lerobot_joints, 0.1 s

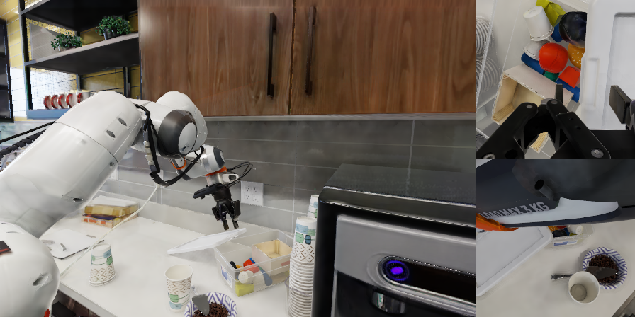R joints -1 43 20 -79 -37 105 36, 688 80 179, -6 -40 -91, 10 91 -41, 50. Camera -63 -418 548, 84 53 -11, 53 -85 2
{"j1.pos": -1.5, "j2.pos": 42.6, "j3.pos": 20.0, "j4.pos": -78.7, "j5.pos": -37.2, "j6.pos": 105.3, "j7.pos": 36.1, "grip.pos": 56}

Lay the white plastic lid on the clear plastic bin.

{"j1.pos": -1.3, "j2.pos": 44.6, "j3.pos": 19.6, "j4.pos": -78.8, "j5.pos": -38.0, "j6.pos": 107.8, "j7.pos": 37.3, "grip.pos": 56}
